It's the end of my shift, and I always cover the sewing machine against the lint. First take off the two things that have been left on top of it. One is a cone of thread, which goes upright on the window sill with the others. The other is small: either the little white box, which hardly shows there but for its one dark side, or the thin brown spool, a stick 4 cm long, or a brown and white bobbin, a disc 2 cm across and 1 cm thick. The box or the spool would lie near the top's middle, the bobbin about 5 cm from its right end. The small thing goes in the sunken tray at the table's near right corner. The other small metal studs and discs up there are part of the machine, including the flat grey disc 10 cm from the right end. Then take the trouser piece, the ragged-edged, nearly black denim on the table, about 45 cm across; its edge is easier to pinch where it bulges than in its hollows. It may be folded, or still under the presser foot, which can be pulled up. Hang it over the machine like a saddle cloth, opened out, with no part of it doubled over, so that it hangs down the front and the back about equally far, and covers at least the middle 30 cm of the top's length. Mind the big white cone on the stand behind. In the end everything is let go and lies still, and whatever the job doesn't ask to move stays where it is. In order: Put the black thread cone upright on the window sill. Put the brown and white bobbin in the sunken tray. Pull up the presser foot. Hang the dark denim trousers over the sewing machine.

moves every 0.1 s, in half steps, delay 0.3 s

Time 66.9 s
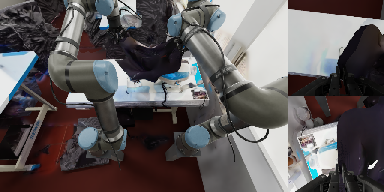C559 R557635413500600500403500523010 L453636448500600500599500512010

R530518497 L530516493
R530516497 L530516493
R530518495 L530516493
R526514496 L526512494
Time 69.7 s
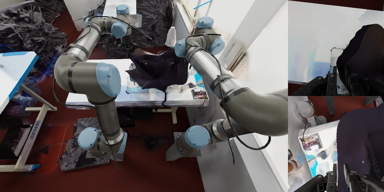C559 R574663411500600500403500523019 L467664446500600500599500512021

hold
hold
hold
hold
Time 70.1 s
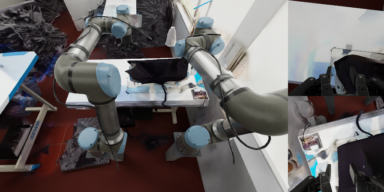C559 R574663411500600500403500523045 L467664446500600500599500512045

hold
hold
hold
R510482499 L490482501
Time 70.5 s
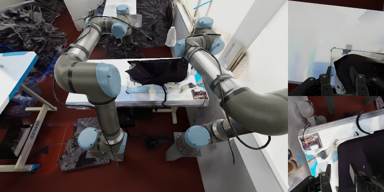C559 R574663411500600500403500523045 L467664446500600500599500512045

R520464500 L480466500
R538428501 L460430501
R550408500 L448410500
R550406500 L448408500
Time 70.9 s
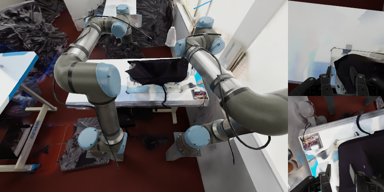C559 R575662411500600500403500523045 L466662446500600500599500512045

R542422500 L456424500
R522456500 L476458500
R508482501 L488482501
hold
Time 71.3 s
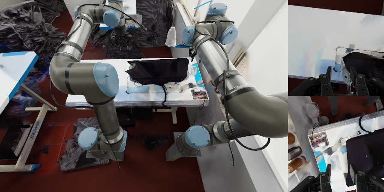C559 R583647411500600500403500523045 L458648446500600500599500512045

hold
hold
hold
hold
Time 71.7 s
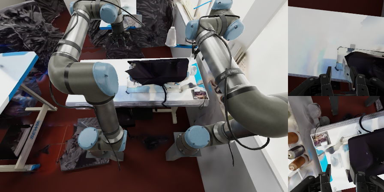C559 R585643411500600500403500523045 L456644446500600500599500512045

hold
hold
hold
hold
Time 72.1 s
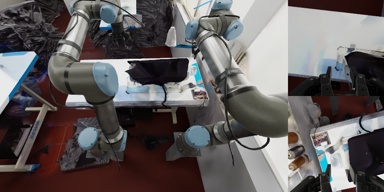C559 R585643411500600500403500523045 L456644446500600500599500512045

hold
hold
hold
hold
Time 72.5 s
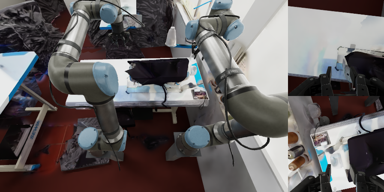C559 R585643411500600500403500523045 L456644446500600500599500512045

done
